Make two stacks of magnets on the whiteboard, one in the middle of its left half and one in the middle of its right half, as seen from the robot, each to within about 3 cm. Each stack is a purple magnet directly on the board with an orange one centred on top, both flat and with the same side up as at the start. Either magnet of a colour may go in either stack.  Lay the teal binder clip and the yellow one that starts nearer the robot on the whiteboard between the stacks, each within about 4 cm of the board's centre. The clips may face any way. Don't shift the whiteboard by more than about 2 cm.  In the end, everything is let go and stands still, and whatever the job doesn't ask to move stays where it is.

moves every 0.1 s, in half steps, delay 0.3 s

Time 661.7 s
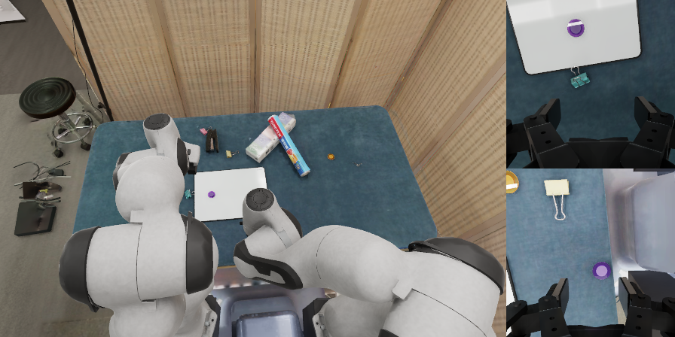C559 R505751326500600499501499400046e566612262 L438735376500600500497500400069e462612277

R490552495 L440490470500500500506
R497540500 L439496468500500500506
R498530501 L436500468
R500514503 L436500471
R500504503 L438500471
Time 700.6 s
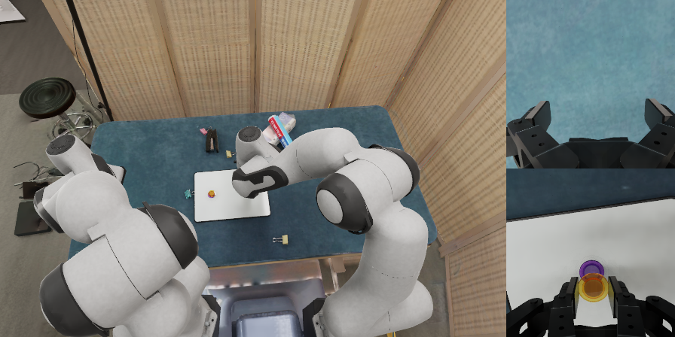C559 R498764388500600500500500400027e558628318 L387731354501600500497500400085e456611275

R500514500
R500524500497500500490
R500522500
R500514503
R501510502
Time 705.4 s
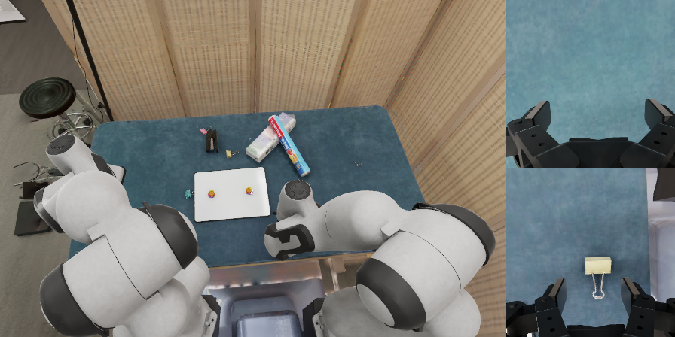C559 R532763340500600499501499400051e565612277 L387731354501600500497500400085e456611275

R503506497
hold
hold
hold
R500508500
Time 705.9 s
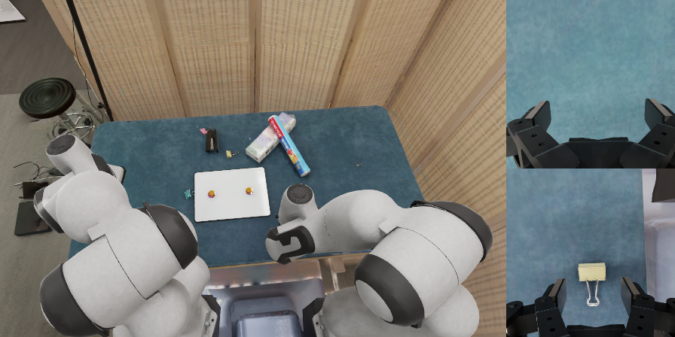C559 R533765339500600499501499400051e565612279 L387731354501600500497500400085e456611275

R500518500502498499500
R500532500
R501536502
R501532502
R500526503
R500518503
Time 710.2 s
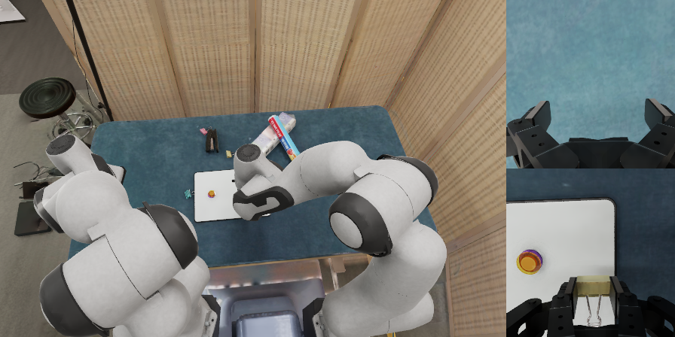C559 R496760369500600499510499400029e560621307 L387731354501600500497500400085e456611275

R478514521
R480516520
R477518519
R485520516
R490514513
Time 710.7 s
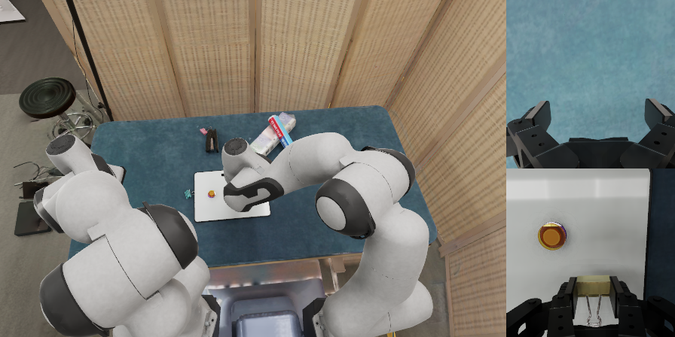C559 R488765377500600499511499401029e556628317 L387731354501600500497500400085e456611275

R488516510
R492510506
R497506505
R497506505
R494512505
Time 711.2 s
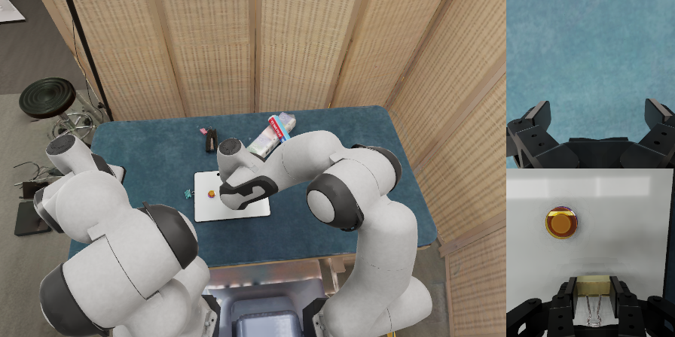C559 R484770380500600499511499401029e553633322 L387731354501600500497500400085e456611275

R494512505
R497508505
R498504504
R497504503
R497504503500500500514
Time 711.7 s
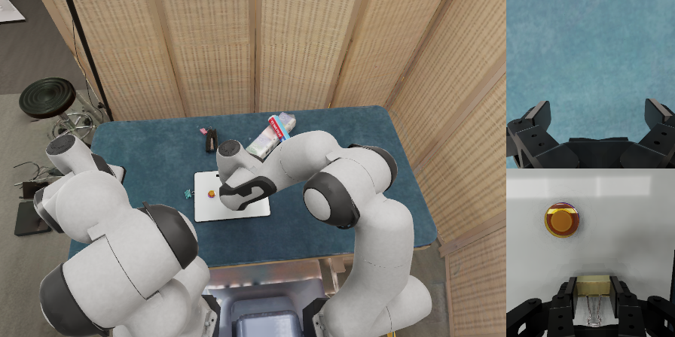C559 R483772380500600499511499401029e552634323 L387731354501600500497500400085e456611275

R500502503500500500509
R500500503500500500509
hold
hold
hold
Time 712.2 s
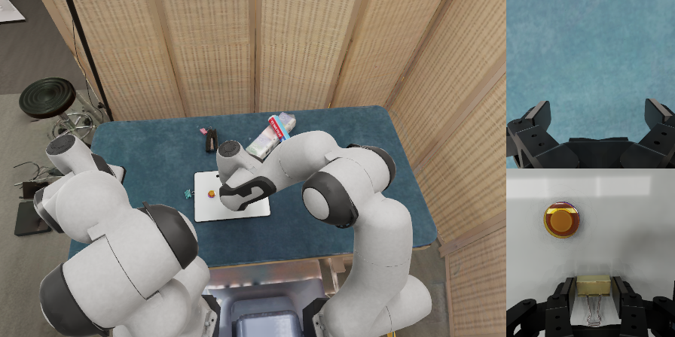C559 R483774380500600499511499401037e551635324 L387731354501600500497500400085e456611275

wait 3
R498490501
R497480500
R487464500
R476456500
R457458499500496500500
R446462501500492500500
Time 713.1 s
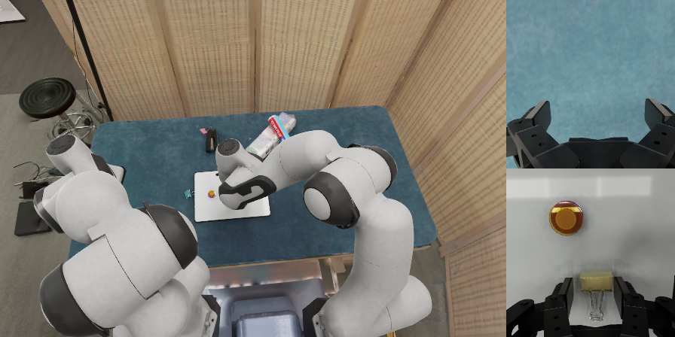C559 R483771381500600499511499401038e551634323 L387731354501600500497500400085e456611275

R436472502500488500506
R434480506499486498506
R434492506499486498508
R431496506500486500500
R430498504500486500507
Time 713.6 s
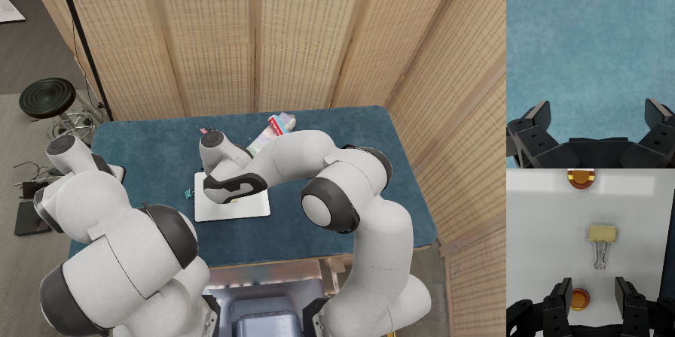C559 R470761381500600500518500402042e548634321 L387731354501600500497500400085e456611275

R431500506500486500500
R434502506500486500500
R443504507500488500500
R457504505499492498500
R465502506499494498500
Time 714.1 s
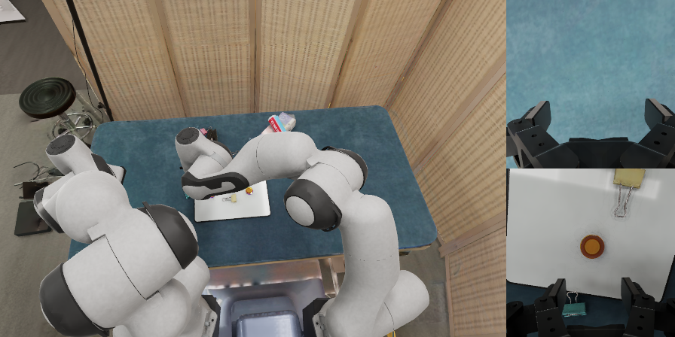C559 R452760382500600500531500405051e540642325 L387731354501600500497500400085e456611275

R471502503500494500500
R476502502
R480504501502496499500
R483502501
R484504500
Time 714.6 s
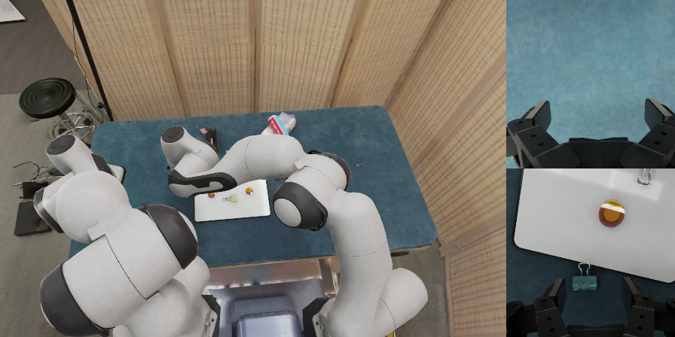C559 R442761384500600499538499407051e535649327 L387731354501600500497500400085e456611275

R486504502
R487506503
R486506502
R492504499
hold
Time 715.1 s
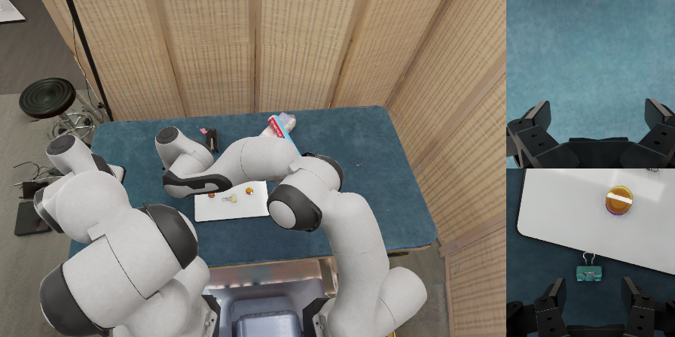C559 R438762384501600499539499408051e532652327 L387731354501600500497500400085e456611275

hold
hold
hold
hold
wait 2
R500510500
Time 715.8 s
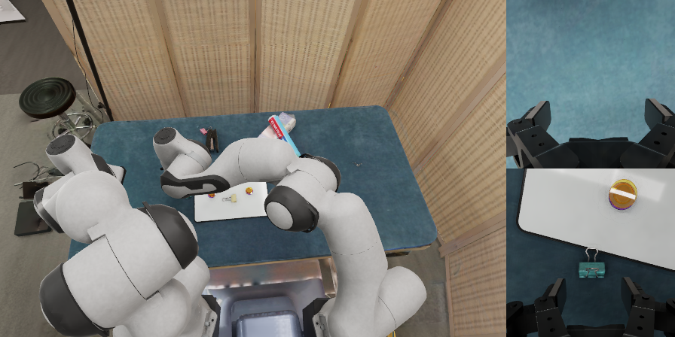C559 R437763384501600500539499408051e531654327 L387731354501600500497500400085e456611275

R498522501500502500500
R497536500
R496544501500502503500
R497538503
R500530503
R498520501
R497514500
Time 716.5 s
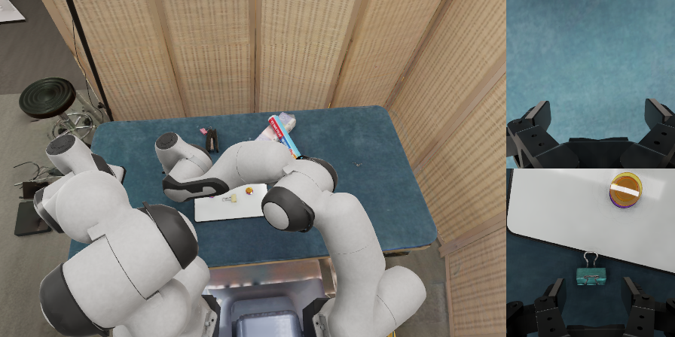C559 R437770384501600499538499407051e529656328 L387731354501600500497500400085e456611275

R496510501
R498508501
R498504501500500500460
R498500501500500500460
R498498501500500500460
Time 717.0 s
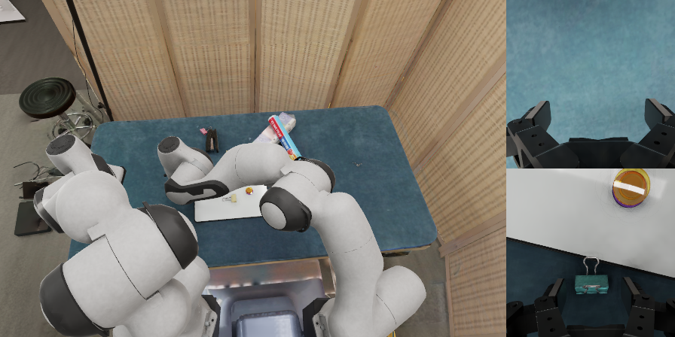C559 R437774384500600499538499407051e529659329 L387731354501600500497500400085e456611275

R498498501500500500461
R500492500500500500470
R500486500500500500471
R500472500500500500471
R500464497500500500471
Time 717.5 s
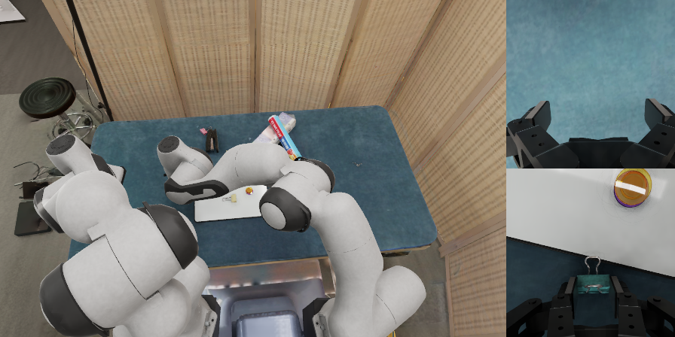C559 R437774384500600499538499407029e529659329 L387731354501600500497500400085e456611275

R500466494
R502472496
R500490497
hold
hold
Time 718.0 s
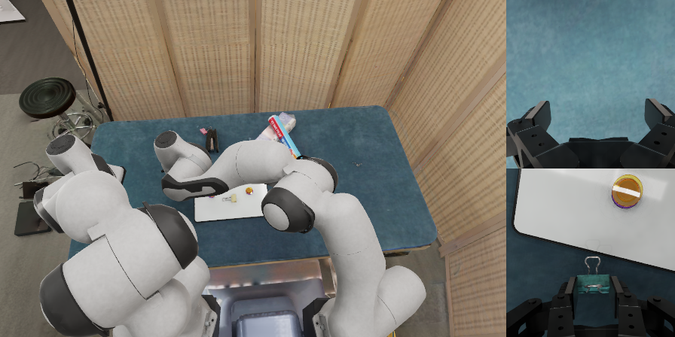C559 R436766384501600500538500407029e529655327 L387731354501600500497500400085e456611275

hold
hold
hold
hold
hold
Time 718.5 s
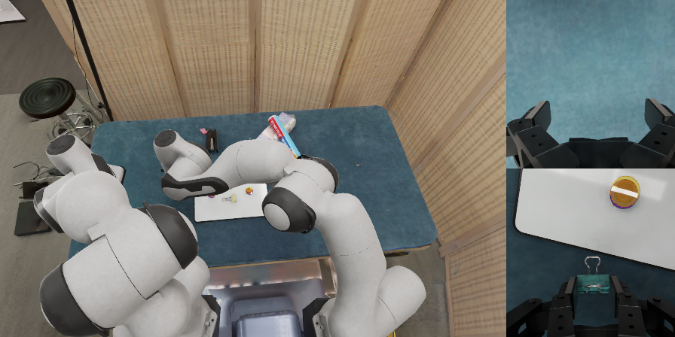C559 R437765384501600500538500407029e530654327 L387731354501600500497500400085e456611275

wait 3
R513488502500504500490
R526478506500506500490
R547474509500510500490
R557480509500512500490
R563492509500512500490
R562494511500512500490
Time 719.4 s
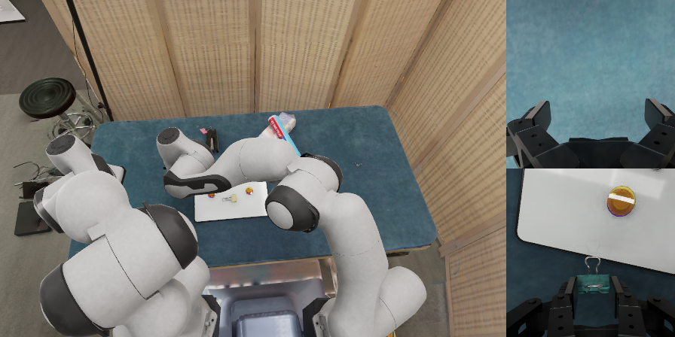C559 R440763385500600500535499406029e532652327 L387731354501600500497500400085e456611275

R562496511500512500490
R562496511500510500490
R562502511500510500490
R560504512500512500490
R560512512500512500490
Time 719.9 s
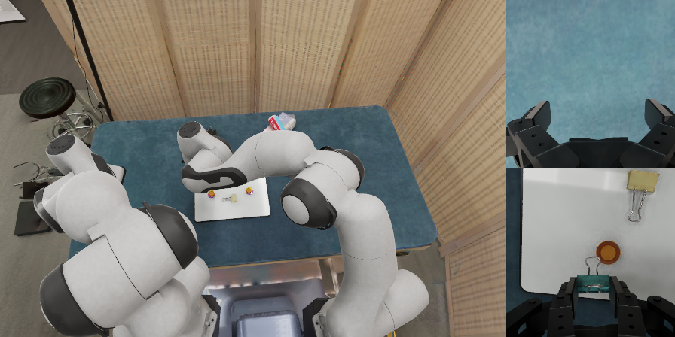C559 R456760388500600499524499403029e541643326 L387731354501600500497500400085e456611275

R557516512502512499490
R534510505502506499490
R524512503503504500490
R525514505500506500490
R529518507
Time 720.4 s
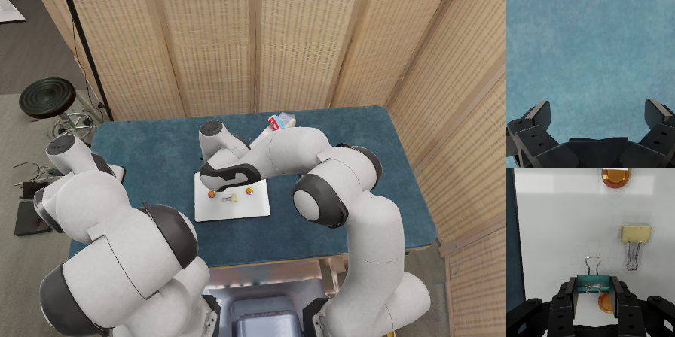C559 R471763391500600499514498401029e547639325 L387731354501600500497500400085e456611275

R522516507
R510514502
R511516501
R510516505
R507514505
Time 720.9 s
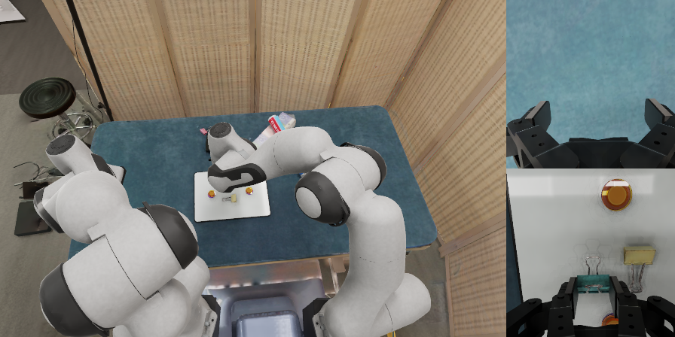C559 R476767392500600498511498401029e548639326 L387731354501600500497500400085e456611275

R505512503
R505510503
R504510505
R503508503
R501506502
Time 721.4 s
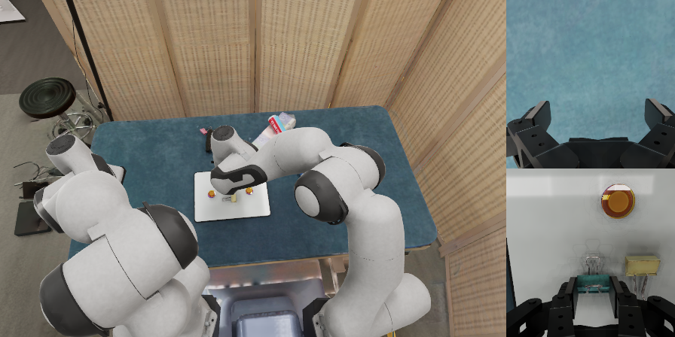C559 R478771392500600498511498401029e548640327 L387731354501600500497500400085e456611275

R500502503502500499514
R500502503502500499510
R500502503502500499510
hold
hold
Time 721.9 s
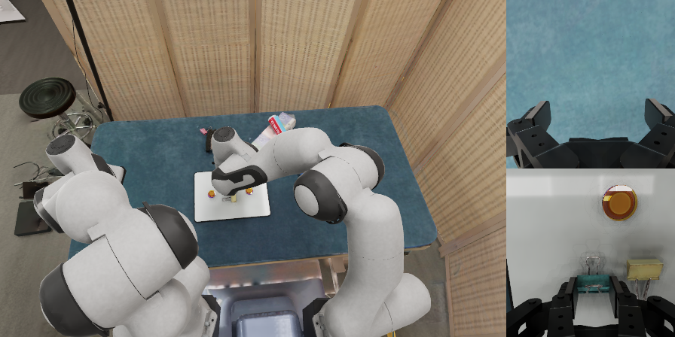C559 R478772392500600498512498401032e548640328 L387731354501600500497500400085e456611275

hold
hold
hold
hold
hold
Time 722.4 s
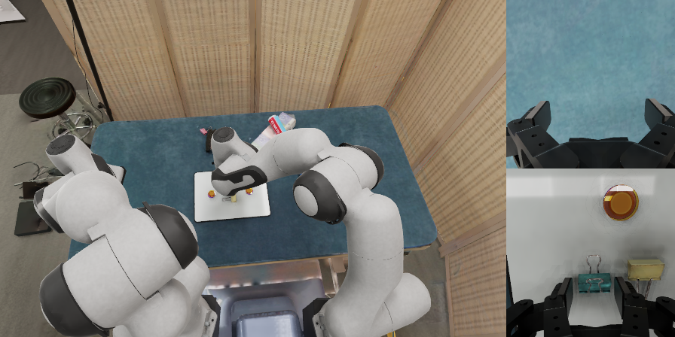C559 R478772393500600499512499401039e548640327 L387731354501600500497500400085e456611275

R500492500
R500482500
R502466499
R503454495
R505444490
R507440489
R508440488498500501509
R507440486498500501509
